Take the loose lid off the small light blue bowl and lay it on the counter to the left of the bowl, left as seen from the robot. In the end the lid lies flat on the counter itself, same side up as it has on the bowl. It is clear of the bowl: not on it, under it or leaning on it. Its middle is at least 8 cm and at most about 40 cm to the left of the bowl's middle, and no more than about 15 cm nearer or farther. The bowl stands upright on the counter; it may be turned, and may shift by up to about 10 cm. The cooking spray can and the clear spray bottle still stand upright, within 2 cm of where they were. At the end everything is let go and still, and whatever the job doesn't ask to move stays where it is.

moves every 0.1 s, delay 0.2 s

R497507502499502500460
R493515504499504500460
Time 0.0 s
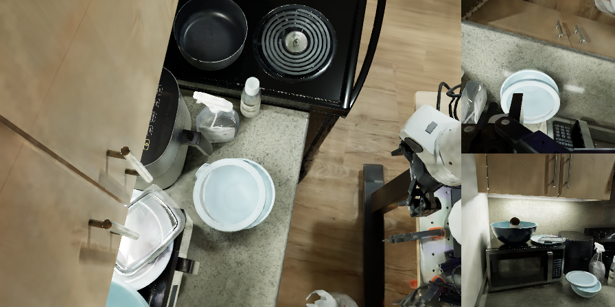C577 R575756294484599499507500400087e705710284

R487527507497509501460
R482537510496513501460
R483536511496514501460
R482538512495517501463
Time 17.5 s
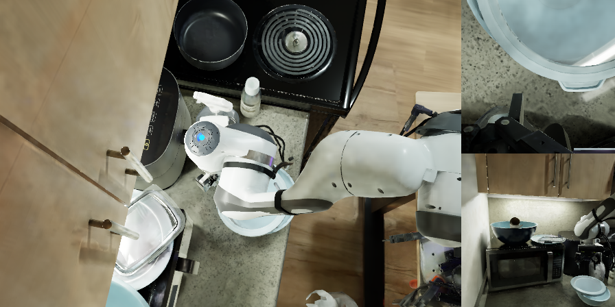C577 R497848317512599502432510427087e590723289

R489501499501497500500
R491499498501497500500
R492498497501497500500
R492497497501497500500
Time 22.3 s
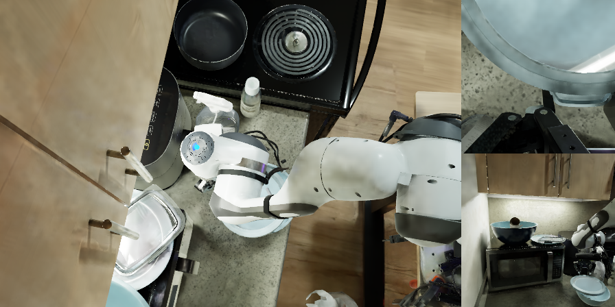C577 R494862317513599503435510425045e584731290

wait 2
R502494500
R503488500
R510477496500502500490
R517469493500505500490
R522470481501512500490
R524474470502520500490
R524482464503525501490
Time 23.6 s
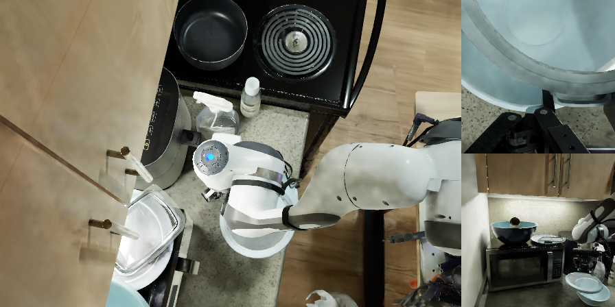C577 R502852305512599500420509441045e592720285

R517497475505530504490
R516496474505530504490
R516495473504530504490
R516495471504530504490
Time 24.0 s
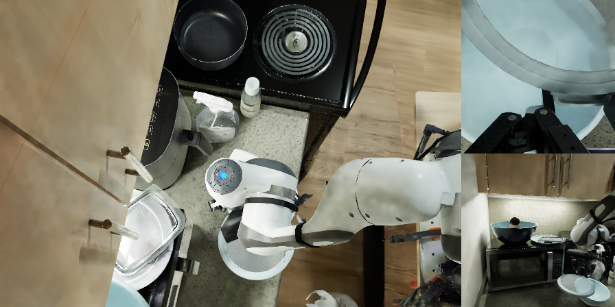C577 R507851296510599500407509465045e596716281

R515495469504530504490
R514496467504530504490
R513496464504529505490
R512496461504529505490
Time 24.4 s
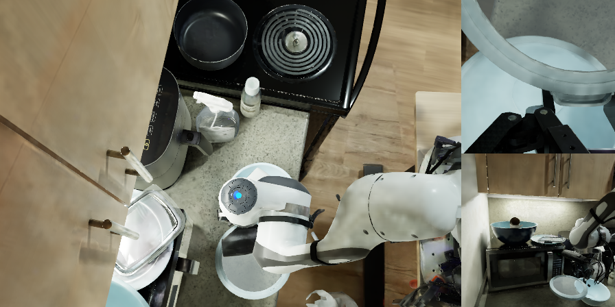C577 R512851286508600500401508492045e600713276

R511496458504529505490
R506496471503522504490
R503498470503521504490
R501499468503521504490
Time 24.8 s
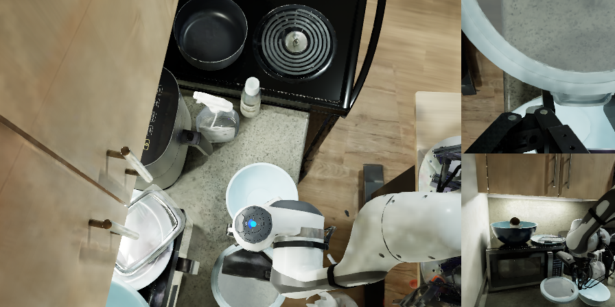C577 R517851274506600501402506518045e604710271

R499500468503520504490
R494505463503516503490
R488511461502512503490
R483516463502509503490
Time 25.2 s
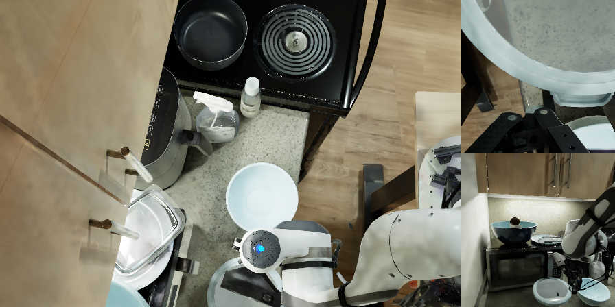C577 R519851263505600501406504535045e606710267

R478529473502507503490
R474541481502505503490
R474543490502504502490
R474544495503504502490
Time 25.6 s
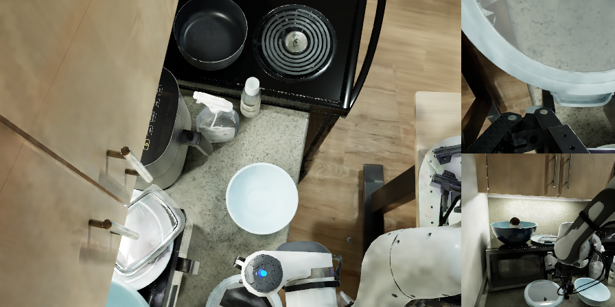C577 R519854253504600501409503541045e605712262

R475541498502503502490
R476536499501503502490
R479527499501503502490
R481523499501502502490
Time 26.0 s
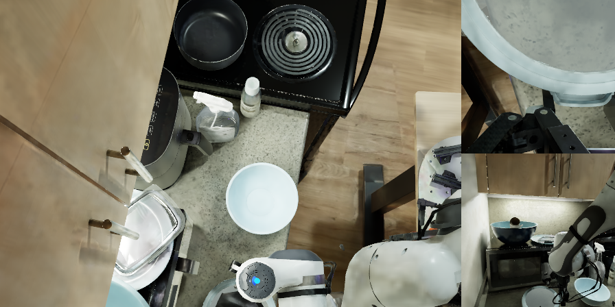C577 R517865251504600502409503542045e599719258

R482519498501502503490
R484518497500501503490
R485517497
R485516498
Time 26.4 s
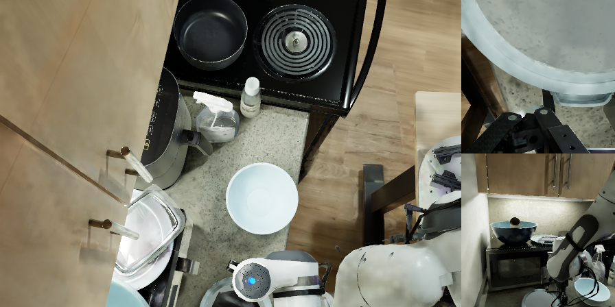C577 R515871252504600503410503543045e595723257

R485516499
R485516499
R486516499
R486513499
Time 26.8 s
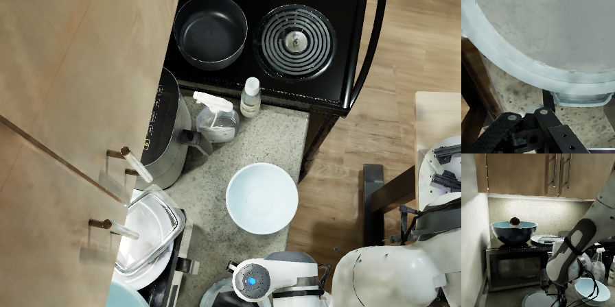C577 R515874252504600503410502543045e594725257

R486510498
R486508498
R486506498
R487506498
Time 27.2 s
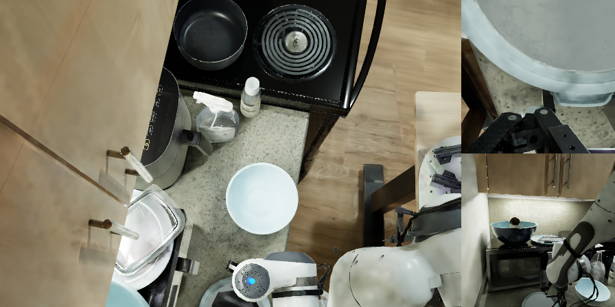C577 R515876252504600503410502544045e593727256

R487506499
R489506499
R493505500
R496503500
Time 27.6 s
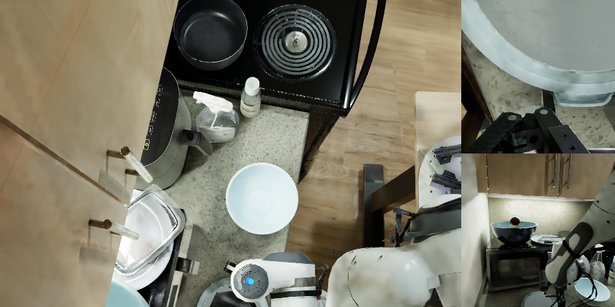C577 R513877251503600503410501544045e592728256

hold
hold
R501498499
R501498500
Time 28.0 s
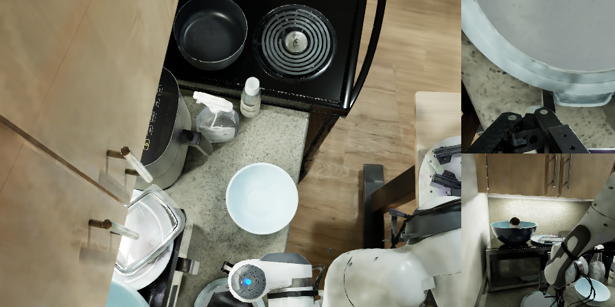C577 R511878251502600503410500544045e591730256

R502498500
R502498500
R502498500
R502498500
R502498500
R502498500
R502498500500500500518
R502498500500500500518
R502498500500500500518
R502499500500500499512
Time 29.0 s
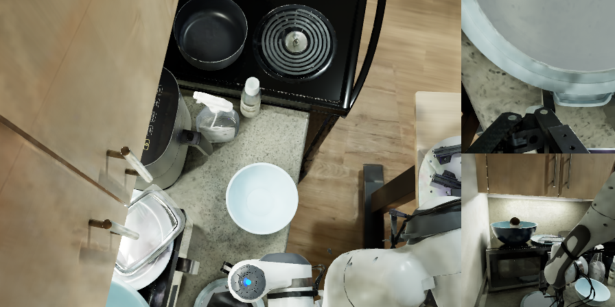C577 R511878251502600503410500544048e591730256

R502499501
R503500501
R503500501
R503500501
